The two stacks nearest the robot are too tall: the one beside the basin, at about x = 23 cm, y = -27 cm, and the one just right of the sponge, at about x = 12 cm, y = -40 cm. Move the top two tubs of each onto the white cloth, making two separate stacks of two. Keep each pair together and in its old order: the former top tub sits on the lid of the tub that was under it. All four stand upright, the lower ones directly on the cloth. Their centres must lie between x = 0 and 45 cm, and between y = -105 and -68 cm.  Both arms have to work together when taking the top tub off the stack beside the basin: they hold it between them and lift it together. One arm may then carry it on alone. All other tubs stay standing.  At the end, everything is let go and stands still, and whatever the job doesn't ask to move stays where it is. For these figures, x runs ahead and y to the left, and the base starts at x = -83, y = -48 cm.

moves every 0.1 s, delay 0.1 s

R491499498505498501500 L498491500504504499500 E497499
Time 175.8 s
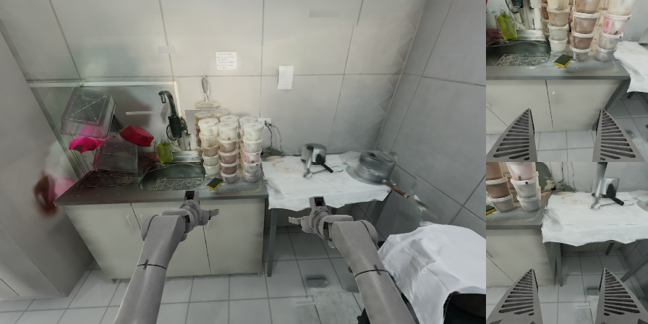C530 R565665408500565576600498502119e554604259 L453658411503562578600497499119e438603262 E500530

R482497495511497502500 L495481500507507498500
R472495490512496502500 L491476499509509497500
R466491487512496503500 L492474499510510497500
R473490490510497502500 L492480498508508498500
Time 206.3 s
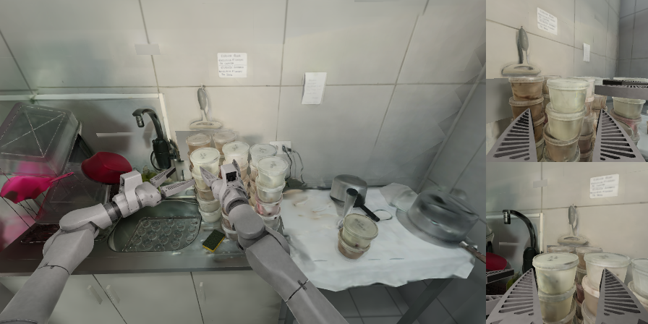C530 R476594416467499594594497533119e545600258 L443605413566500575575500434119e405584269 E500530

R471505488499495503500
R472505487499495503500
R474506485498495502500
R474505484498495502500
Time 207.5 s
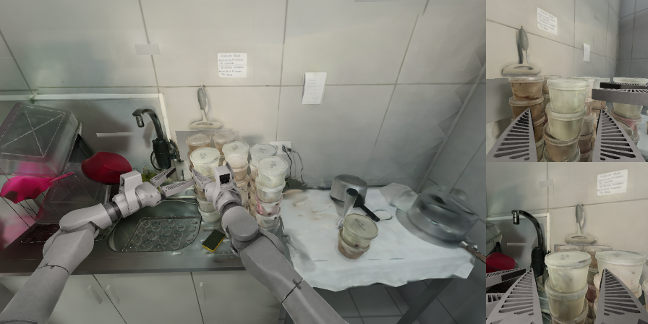C530 R469595413463500593593499537119e545600259 L443605413566500575575500434119e405584269 E500530

hold
hold
L506501506
L513502512
R498502505 L518501517
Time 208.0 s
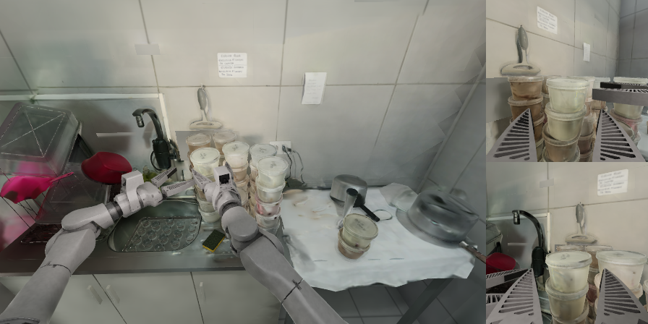C530 R468595413463500593593499537119e544600260 L446606415567501575575499433119e407584271 E500530

R496505511 L520500520501501500500
R495504514 L519499520
R495503516 L517497519
R496502517 L515497516
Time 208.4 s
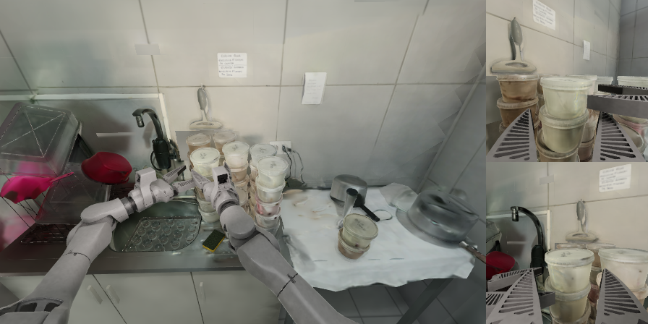C530 R466598418463500593593499537119e542598264 L453607422567501574574499433119e410583278 E500530

R495501517 L513498515
R495500517 L512498514501500500495
R495499517 L512497514501500500495
R495498516 L511497513501500500494
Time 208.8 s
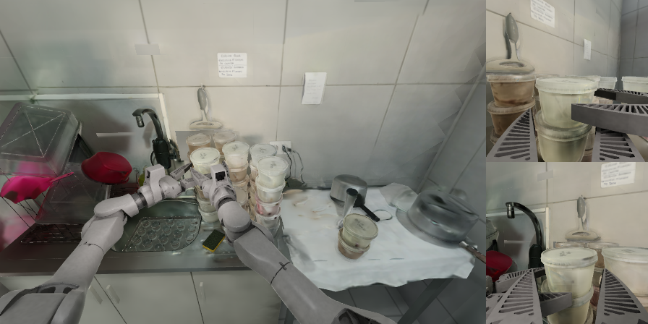C530 R464600424463500593593499537119e540595270 L458607428567500574574499433114e413582284 E500530

R495497516e499493518 L510498512
R495497515e500493518 L506498507
R497496515 L503497503
R498497508500500500479 L501499501501500501495
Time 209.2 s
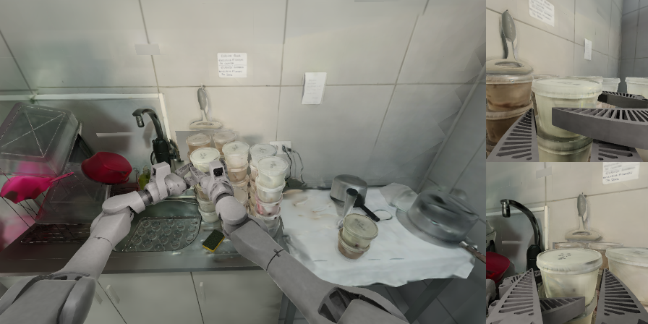C530 R462600430463500593593499537119e538593276 L460607430567500574574499433110e414581287 E500530

R499497502500499500479 L501499501501500501495
R500499500500499500492 L501499501500500500493
L502499500500500500493
L501500500500500500493
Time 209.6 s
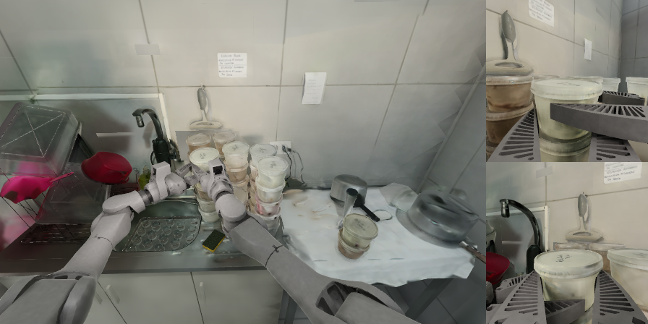C530 R461599430462500593593500538100e538592277 L461606431567499574574500433099e414581287 E500530

L500502500500500500493
L500502499500500500493
L501498500
L501498500
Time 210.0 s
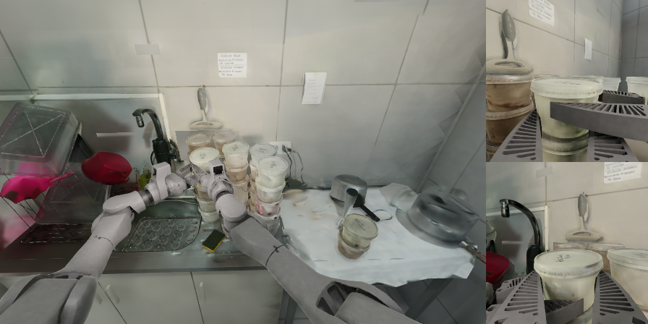C530 R461599430462500593593500538100e538592277 L461607431567500574574500433092e415581288 E500530

hold
R501499500500501500485 L500498500500500500507
R500499500500501500485
R500501500500500500486
hold
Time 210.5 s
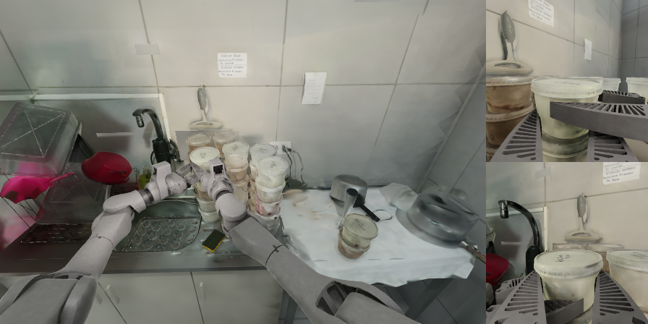C530 R462599431463500593593500537100e538592277 L461606431567500574574500433092e415581287 E500530

hold
R499496499 L499495499
R497490499 L498490498
R496483498 L496483497
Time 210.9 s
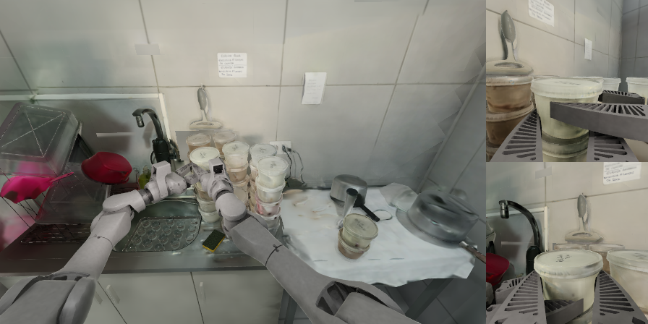C530 R461597431462500593593500538100e538592277 L460605431567500574574500433092e414581286 E500530

R496479497 L496479497
R498474495 L498473495
R499471493e508503501 L499470493
R499476494e509502503 L499475493
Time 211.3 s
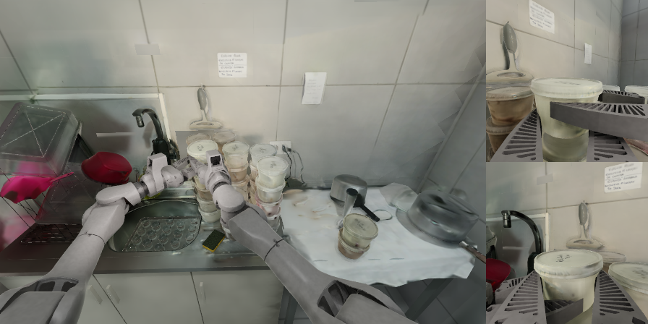C530 R461587429463500593593500537100e539592277 L460595429567500574574500433092e411582282 E500530

R498481496 L499481495
R499490498 L499489497
R500496499 L500496499
hold
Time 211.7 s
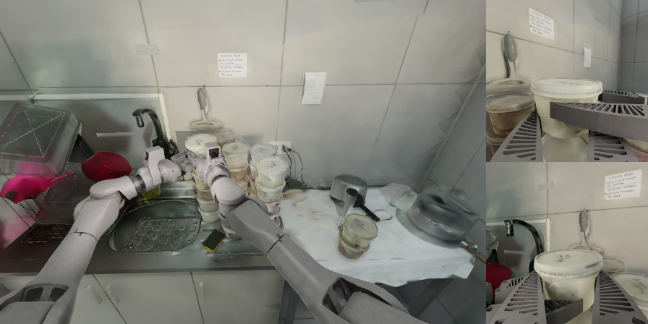C530 R460583428462500593593500538100e540593277 L459590428567500574574501433092e410582280 E500530

hold
L500497499
L500497499
L500498499
hold
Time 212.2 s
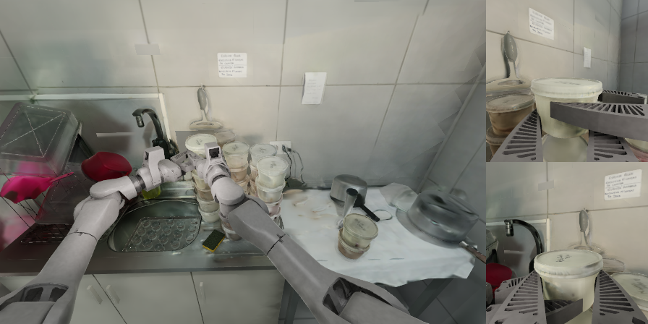C530 R460582428462500593593500538100e540593277 L459590428567500574574500433092e410582280 E500530

hold
L500499499500500500529
L499499499500500500529
R499499499 L495510497500499500516
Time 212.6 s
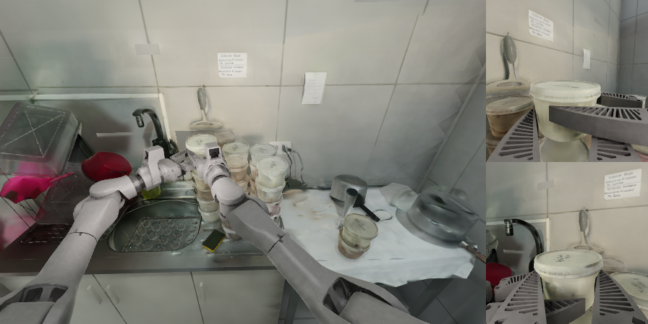C530 R460583428463500593593500537100e540593277 L459589428567499574574500433117e410583279 E500530

R499499499 L494517495500498500500
L493527492500497500500
R499498499 L491533490499496501500
L493525493499497501500
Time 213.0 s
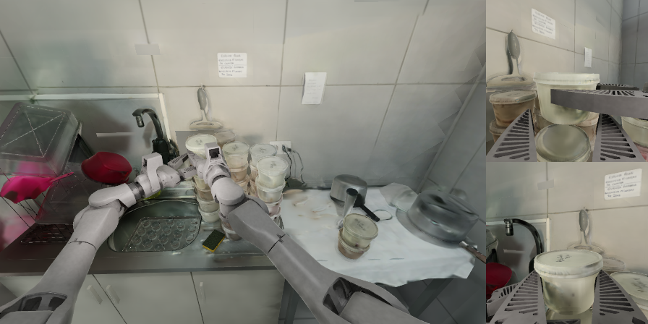C530 R460583428463500593593500537100e540593277 L456598425565499576576500435119e410584276 E500530

L493526492500498501500
L491529491500497501500
L493528492499497501500
L495523493
